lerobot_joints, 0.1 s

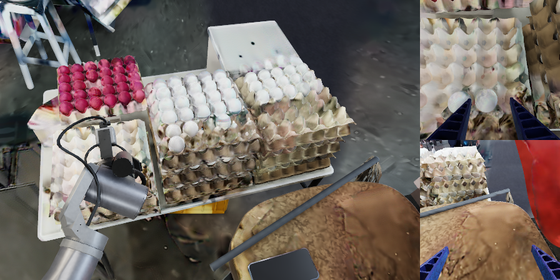R joints 42 -55 -7 -133 -23 2 -65, 334 -318 272, 92 26 -29, 26 -97 -3, 103. L joints -28 52 -7 -83 29 61 54, 547 480 220, 65 27 -71, 38 -92 0, 51. Camera 126 224 953, 60 2 -80, 12 -99 6
{"right_j1.pos": 42.4, "right_j2.pos": -54.5, "right_j3.pos": -6.9, "right_j4.pos": -133.0, "right_j5.pos": -22.9, "right_j6.pos": 1.7, "right_j7.pos": -64.9, "right_grip.pos": 100, "left_j1.pos": -28.5, "left_j2.pos": 52.5, "left_j3.pos": -7.1, "left_j4.pos": -82.6, "left_j5.pos": 28.9, "left_j6.pos": 61.1, "left_j7.pos": 53.7, "left_grip.pos": 49}

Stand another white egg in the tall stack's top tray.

{"right_j1.pos": 42.4, "right_j2.pos": -54.5, "right_j3.pos": -6.9, "right_j4.pos": -133.0, "right_j5.pos": -22.9, "right_j6.pos": 1.7, "right_j7.pos": -64.9, "right_grip.pos": 100, "left_j1.pos": -28.4, "left_j2.pos": 52.1, "left_j3.pos": -7.4, "left_j4.pos": -81.7, "left_j5.pos": 28.5, "left_j6.pos": 60.2, "left_j7.pos": 53.8, "left_grip.pos": 49}
